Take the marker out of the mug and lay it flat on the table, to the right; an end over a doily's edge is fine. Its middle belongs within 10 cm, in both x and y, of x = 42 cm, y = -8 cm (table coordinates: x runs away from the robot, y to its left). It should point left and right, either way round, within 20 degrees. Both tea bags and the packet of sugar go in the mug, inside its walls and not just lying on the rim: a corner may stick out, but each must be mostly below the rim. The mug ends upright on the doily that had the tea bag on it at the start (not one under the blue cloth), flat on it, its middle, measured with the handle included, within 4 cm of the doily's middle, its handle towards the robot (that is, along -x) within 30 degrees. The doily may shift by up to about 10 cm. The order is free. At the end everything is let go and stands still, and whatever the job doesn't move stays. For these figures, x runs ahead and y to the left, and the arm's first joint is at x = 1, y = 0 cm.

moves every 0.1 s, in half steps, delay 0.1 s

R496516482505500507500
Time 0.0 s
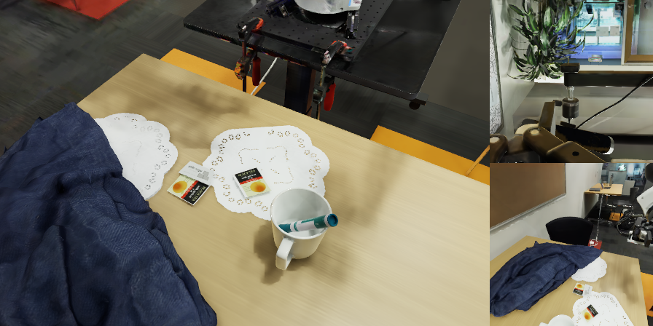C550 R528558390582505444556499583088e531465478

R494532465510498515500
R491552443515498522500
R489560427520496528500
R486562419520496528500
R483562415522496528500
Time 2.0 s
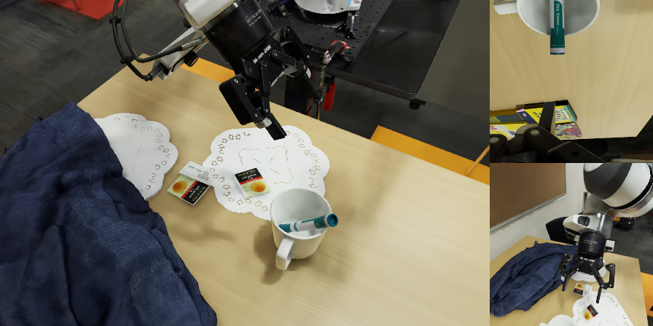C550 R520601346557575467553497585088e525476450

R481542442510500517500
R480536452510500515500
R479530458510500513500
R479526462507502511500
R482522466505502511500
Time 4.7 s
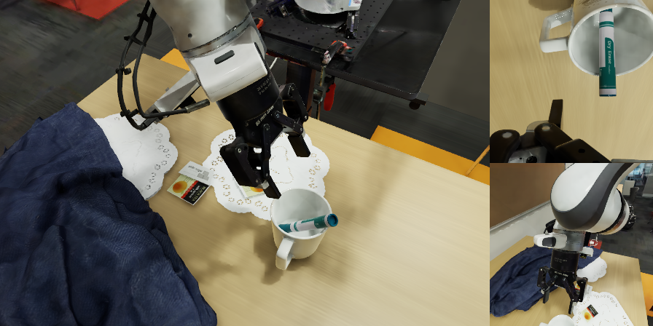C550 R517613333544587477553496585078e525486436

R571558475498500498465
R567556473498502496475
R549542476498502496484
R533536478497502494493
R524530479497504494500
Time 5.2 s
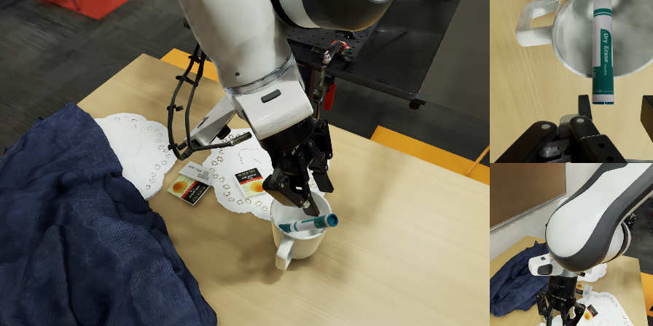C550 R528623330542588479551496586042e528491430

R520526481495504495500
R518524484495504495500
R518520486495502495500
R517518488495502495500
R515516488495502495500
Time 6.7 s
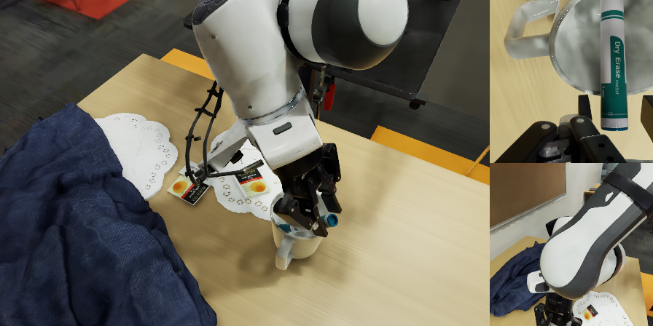C550 R531631327543587478552496585042e527496426

hold
hold
hold
hold
hold
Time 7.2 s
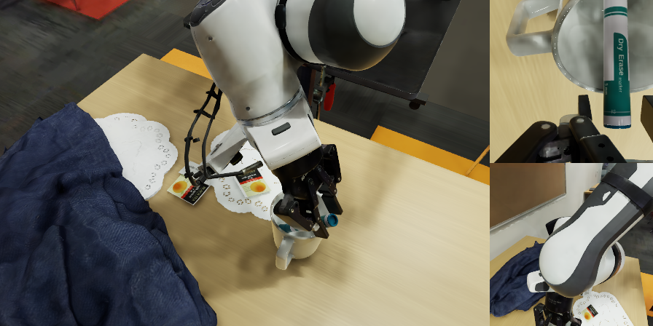C550 R531631327544587477552496585042e527496426

hold
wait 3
R500500502500500500460
R500500502500500500460
R500500502500500500460
R500500502500500500469
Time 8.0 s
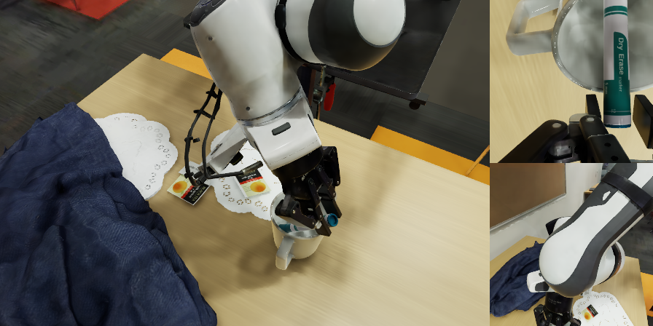C550 R532631327544587477552496585027e527496426

R500500502500500500479
R500500502500500500481
R500500502500500500481
R500500502500500500481
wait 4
R500474502
R500448502
R498402502
R497362506
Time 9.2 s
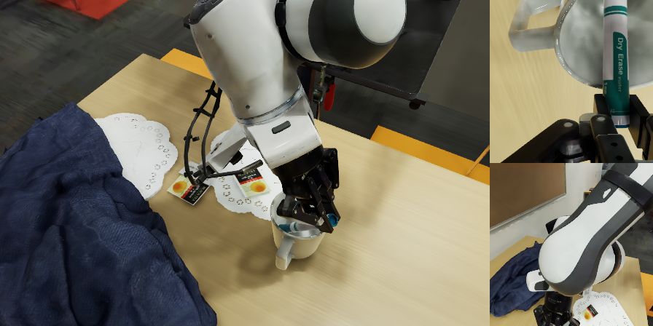C550 R532628326545586476552497585019e527494428

R489354524504500503490
R479364545509500509490
R469420576514500518490
R464470599519500524490
R465504605519500526490
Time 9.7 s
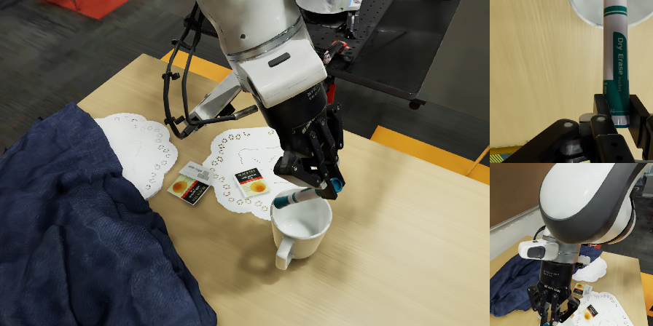C550 R529609327543587476551499586019e530485436

R463524605519500526490
R458528602518502528490
R454528599516502530490
R465514575511502525490
R465512575509502525490
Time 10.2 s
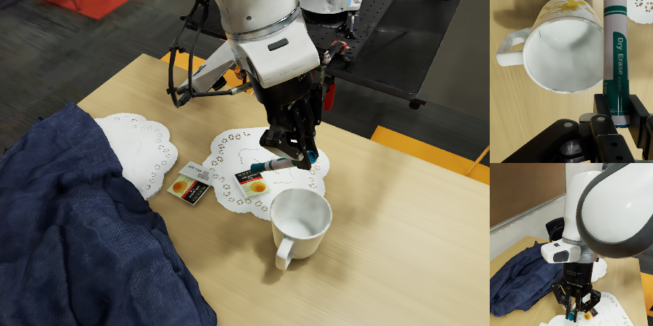C550 R522615345530594487550496587019e533480441

R461512577511502527490
R455518588512502529490
R465510571509502523490
R467510571509502523490
R463512575509502525490
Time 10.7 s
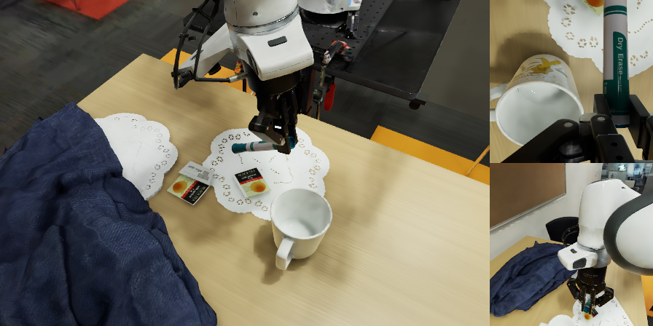C550 R516620357519598493549497587019e535478443

R458516584512502529490
R468508567507502523490
R468510569507502523490
R465510571507502525490
R458516582510502529490
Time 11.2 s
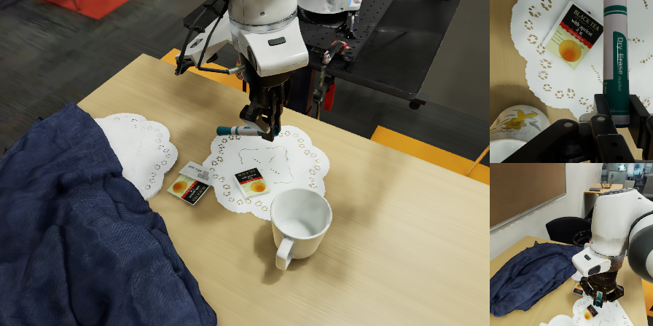C550 R510625368508600499548497587019e536477444

R470508562507502523490
R472510564507502521490
R468510567505500524490
R461516577507500525490
R471510560505500522490
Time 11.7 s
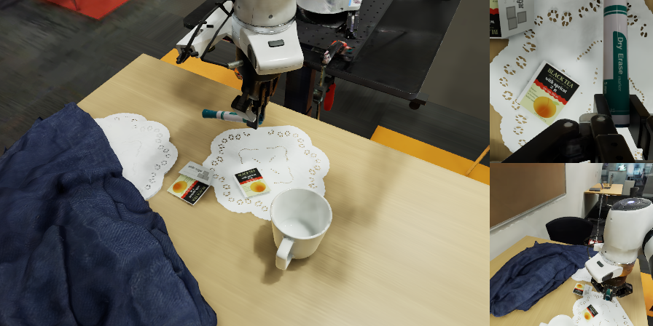C550 R502631383493600507548497588019e538476444

R473514560505502522490
R470518562505500524490
R463526571507500525490
R473522554504500520490
R472532552504502520490
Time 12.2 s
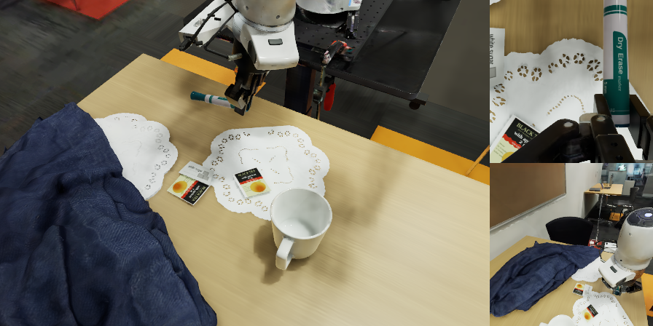C550 R497634394483598512547497588019e541477444

R468540552504500520490
R468542550503500520490
R470552546502500516490
R476556535500500512490
R479554527499500510490
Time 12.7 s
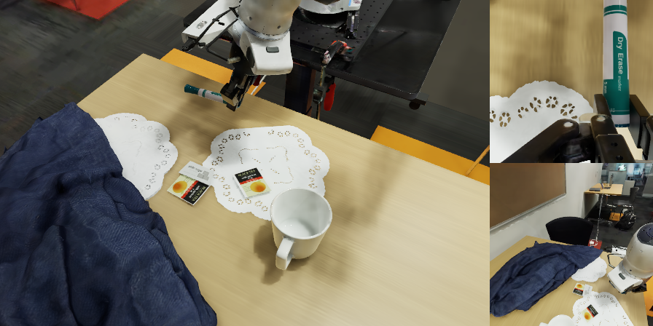C550 R493641405475596516547498588019e545481438

R482544518499502508490
R485538512499502506490
R489532505497502504490
R490528499495502505490
R494526497494502503490
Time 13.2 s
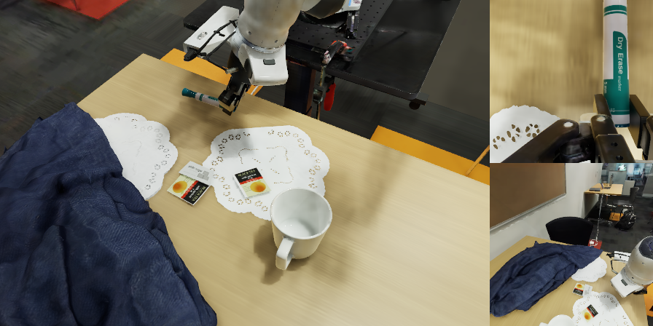C550 R490649409472594517546498589019e546488430

R496526497
R497526494
R495524495
R497520492496504501490
R499516490496504501490
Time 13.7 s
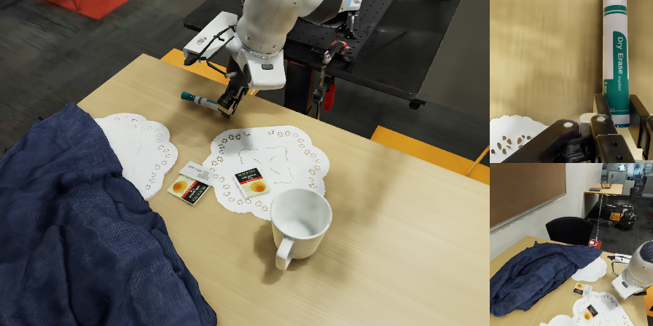C550 R489652411471594517545498589019e546491427

R500510488496504501490
R500508486494504501490
R500506488494504501490
R500504488494504501490
R501504490
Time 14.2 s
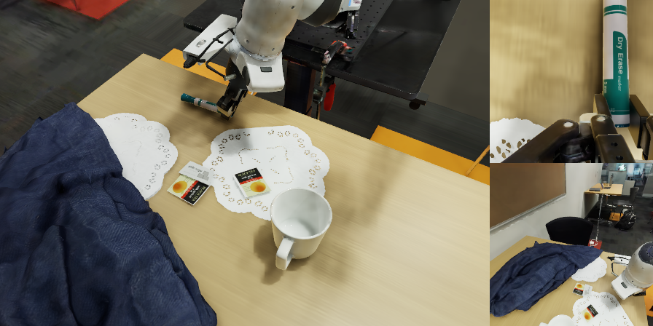C550 R489653411471594516546498589019e545492426

R501504494
R499502496
hold
hold
hold
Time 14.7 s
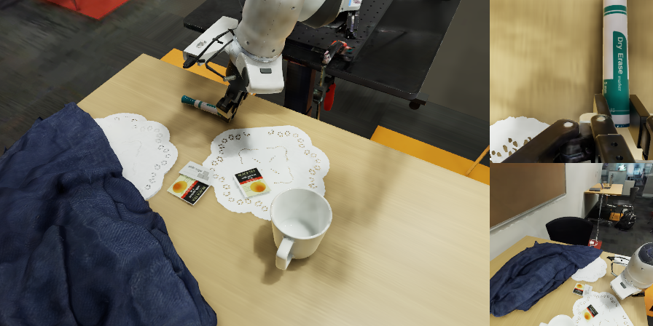C550 R489654410471595515547500588019e545493426

hold
hold
hold
R500500500500500500519
R500500500500500500519
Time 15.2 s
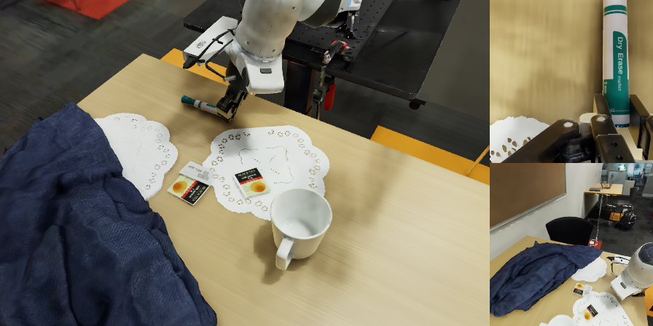C550 R489654410471595515547500588019e545493426

R500500500500500500519
R500500500500500500512
hold
hold
hold
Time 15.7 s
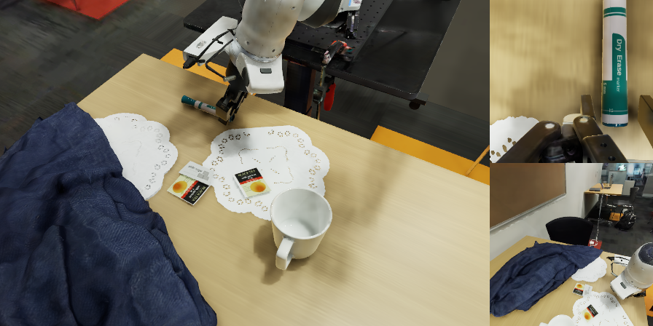C550 R489654410471595515547500588038e545492427

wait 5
R500480500
R500460500
R502436498500506500500
R503416496500510500500
R515422492498524500500
R525436489496536499500
R532456486494548497506
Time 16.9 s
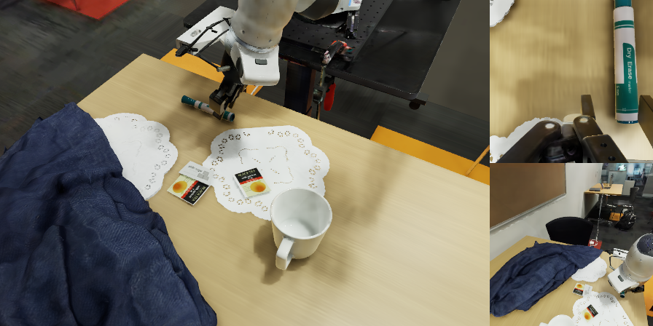C550 R487647406470594515552503585038e546488430

R530470484494554497506
R529478476494556497508
R531484472494556497500
R530486468493558495505
R532488468493558495500
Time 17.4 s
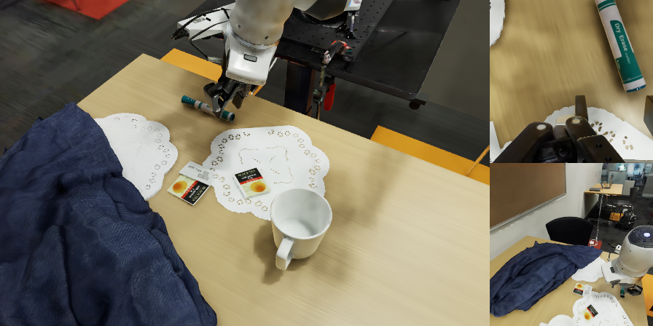C550 R490643401476595517578509562047e546484434

R530488468493558495505
R530488468491558495500
R528490468491558495505
R528490468493558495500
R528492466493558495500
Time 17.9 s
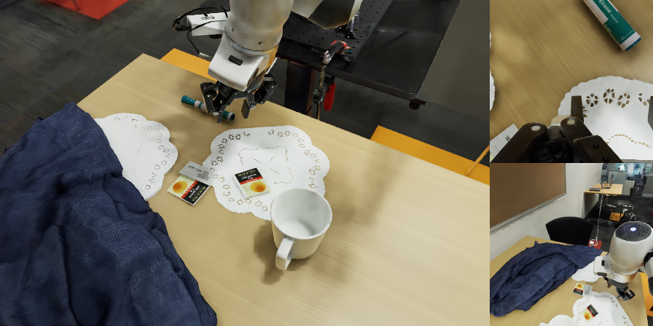C550 R492641395481597517593512534053e547484434

R530492466493558495500
R530494464493556495505
R530498466493556495505
R530498466493556495506
R530500466493558495500
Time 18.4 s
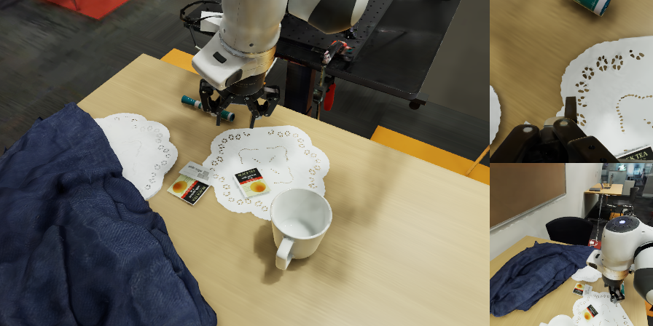C550 R494640388488598515599513499060e547485433

R532500464493558495500
R532500464493556495500
R533500462493556495506
R533500462493556495506
R533498462493556495507
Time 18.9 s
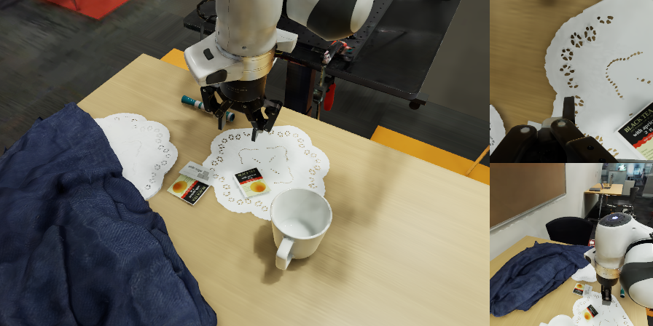C550 R496639381493599512593511464065e548486432

R531498462493556495500
R532498464493556495505
R530498464493556495500
R530496464493556495505
R528496464493554495500
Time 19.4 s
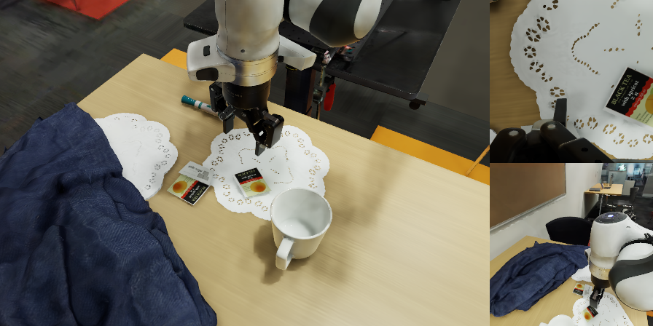C550 R499638374496600507575507434073e550487431

R523496475498540496500
R521496477498536496500
R522498479497532494500
R522498479497532494500
R520498483497526494500
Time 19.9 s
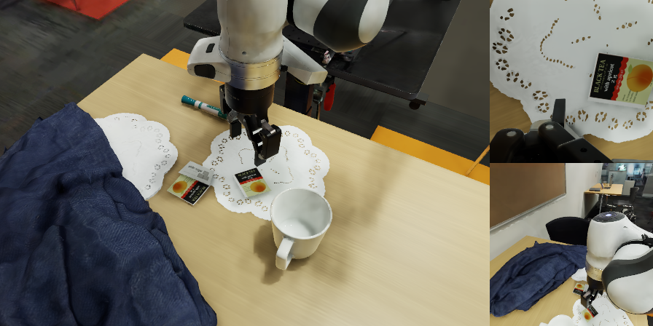C550 R500638368498600502554503416074e552489430

R520498485498524496505
R522496483498526496505
R522496481498528496500
R520496485498522496500
R517498490499514496500
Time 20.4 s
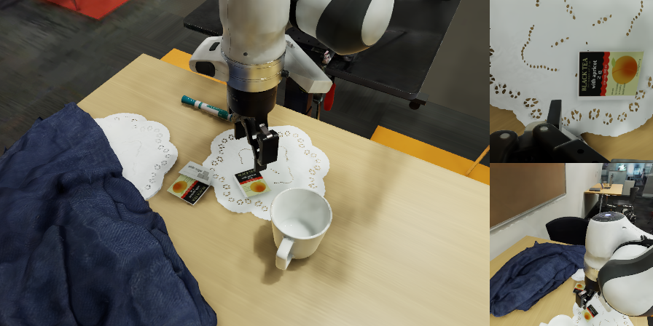C550 R501637366498600500542501409080e553489429

R516500496499506496500
R514500498
R514498498
R514498498
R514498498
